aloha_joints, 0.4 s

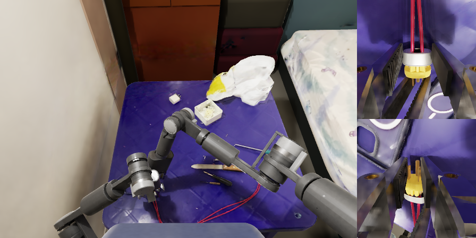R joints -31 110 35 -42 57 88 30, 405 139 29, -20 30 -93, 31 -89 -35, 15. L joints 50 97 -33 -101 -32 123 90, 363 127 26, 7 -1 -100, -30 95 -4, 34. Camera 12 -4 957, 62 3 -79, 0 -100 -3
[0.869, 1.694, -0.571, -1.771, -0.560, 2.143, 1.572, 0.46, -0.540, 1.916, 0.617, -0.737, 0.993, 1.533, 0.531, 0.20]

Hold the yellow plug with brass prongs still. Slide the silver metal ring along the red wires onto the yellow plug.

[0.851, 1.669, -0.547, -1.780, -0.570, 2.119, 1.559, 0.00, -0.543, 1.917, 0.615, -0.742, 0.994, 1.534, 0.533, 0.00]
